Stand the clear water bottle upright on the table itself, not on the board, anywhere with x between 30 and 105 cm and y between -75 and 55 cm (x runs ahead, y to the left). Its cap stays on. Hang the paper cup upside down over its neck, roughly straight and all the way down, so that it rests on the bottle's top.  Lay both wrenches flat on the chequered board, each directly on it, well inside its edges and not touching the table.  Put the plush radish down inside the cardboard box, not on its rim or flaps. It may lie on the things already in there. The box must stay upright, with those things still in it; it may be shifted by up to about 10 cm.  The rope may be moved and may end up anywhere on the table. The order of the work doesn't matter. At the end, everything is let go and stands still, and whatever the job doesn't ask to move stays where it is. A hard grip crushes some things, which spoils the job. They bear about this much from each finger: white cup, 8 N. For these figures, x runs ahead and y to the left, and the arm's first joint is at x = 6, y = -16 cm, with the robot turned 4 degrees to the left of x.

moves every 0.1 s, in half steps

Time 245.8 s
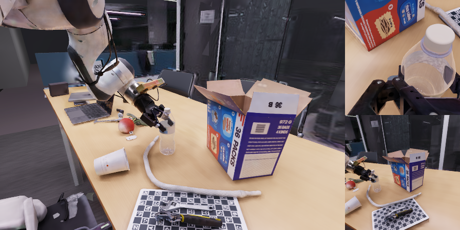C523 R498584417571557459451499413064e444483342

R497498499502502499527
R497498499502500499521
R497498499500500500512
hold
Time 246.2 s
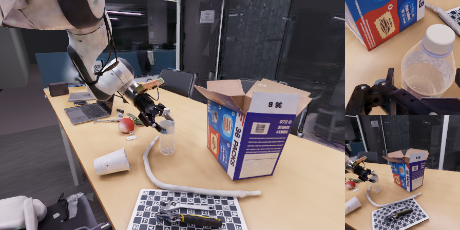C523 R498584417571557459451500413088e444483342

hold
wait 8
R478480510
R458464523
R433444537
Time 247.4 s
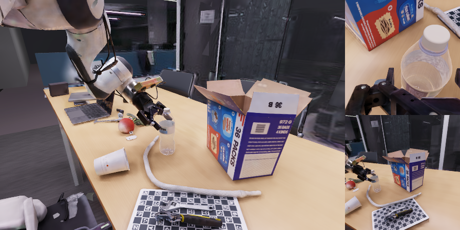C523 R496582419572557459450500413088e443483343

R418434547
R424444541
R438460532
R465484519498502505500
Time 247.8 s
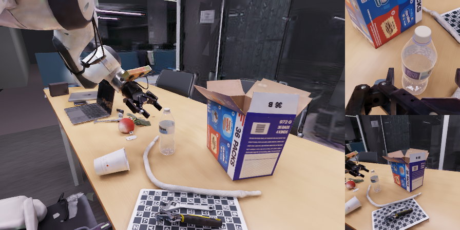C523 R485572424573556461451502413088e438483343

R485502510496502506500
R495512504496502506500
R496516502496500506500
R495516503496500506500
